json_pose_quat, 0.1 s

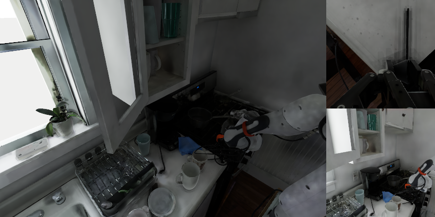R 387 -74 22, 14 20 -97, 82 -57 0, 31. Camera 100 621 855, 66 -50 -56, -60 -80 0
{"arm": {"position": [0.387, -0.074, 0.022], "rotation": [0.056, -0.880, -0.458, -0.110], "gripper": 0.031}}

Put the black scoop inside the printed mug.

{"arm": {"position": [0.385, -0.074, 0.047], "rotation": [0.056, -0.880, -0.459, -0.109], "gripper": 0.000}}
